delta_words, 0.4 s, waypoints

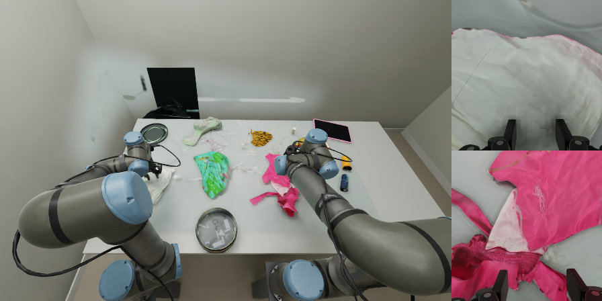R 372 856 502, 0 100 0, 60 0 80, 60. L -380 915 531, 0 100 0, 97 0 25, 42. Camera 976, 1 79 62, 100 -2 0

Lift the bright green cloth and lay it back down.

R right 0 close 1 L up 47 tipaway 0 open 18
